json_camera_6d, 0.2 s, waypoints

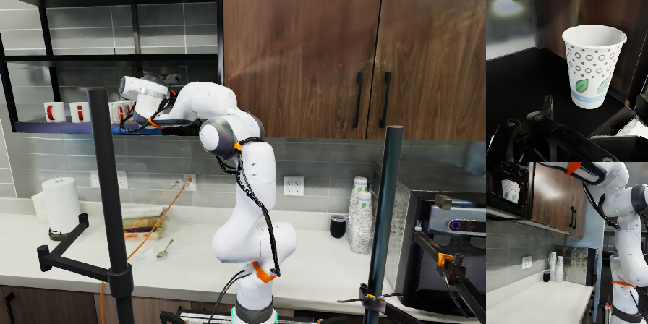R -206 -243 1293, 67 9 74, 72 18 -67, 88. Camera 827, 0 -97 -26
{"arm": {"position": [-0.206, -0.243, 1.293], "rotation": [0.194, -0.980, -0.054, 0.717, 0.179, -0.673], "gripper": 0.088}}

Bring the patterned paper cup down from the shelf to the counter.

{"arm": {"position": [-0.192, -0.239, 1.306], "rotation": [0.207, -0.976, -0.069, 0.663, 0.192, -0.724], "gripper": 0.088}}
